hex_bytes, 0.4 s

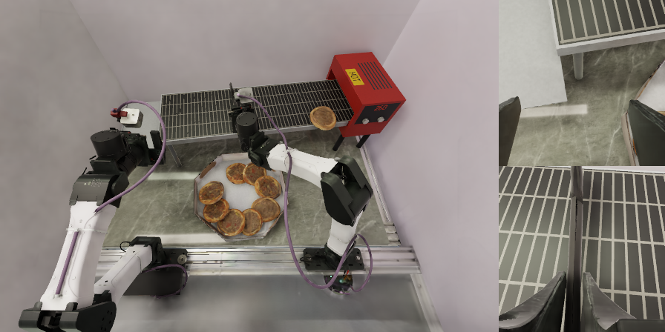R -32 596 577, -22 11 97, 97 -1 23, 14. L -301 568 405, 3 43 90, 100 0 -3, 81. Camera 856, 1 86 51, 100 -1 0

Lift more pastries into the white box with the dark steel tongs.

70C7FC817800800800FFF8008008008008008000D2
